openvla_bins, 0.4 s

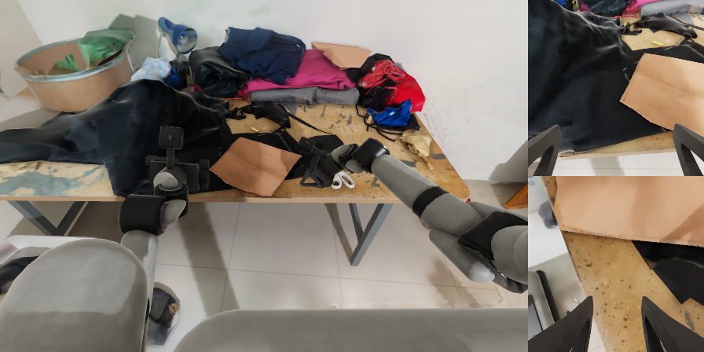R 127 9 792, -55 38 74, 40 -66 64, 38. L -191 -31 643, 2 -38 92, 100 8 1, 89. Base. Camera 633, 0 -69 -72

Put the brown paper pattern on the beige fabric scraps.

128 128 128 128 128 128 108 128 128 128 128 128 128 253 143 134 128
